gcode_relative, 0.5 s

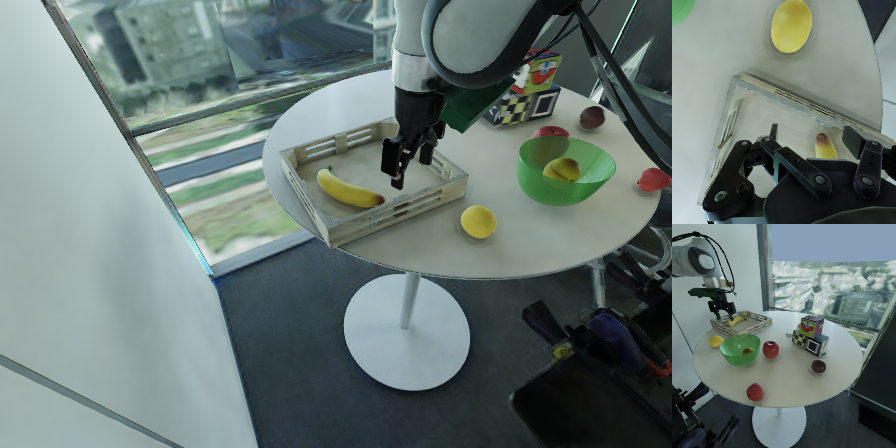R 530 232 90, 2 -2 -100, -36 93 -3, 83. Camera 152 530 448, 66 -25 -71, -43 -90 -8

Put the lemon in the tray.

G91 G1 X-53.2 Y-43.7 Z-8.1 A-0.3 B0.7 C0.2 S83.4
